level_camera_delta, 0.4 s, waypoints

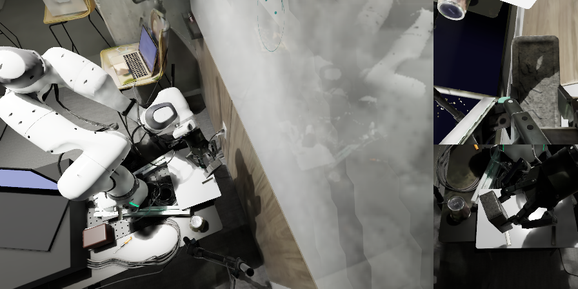R -24 785 344, 47 59 -66, 76 12 64, 45. Camera 1019, 0 87 50, 100 0 0

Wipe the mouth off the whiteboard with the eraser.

R500559479485533482461
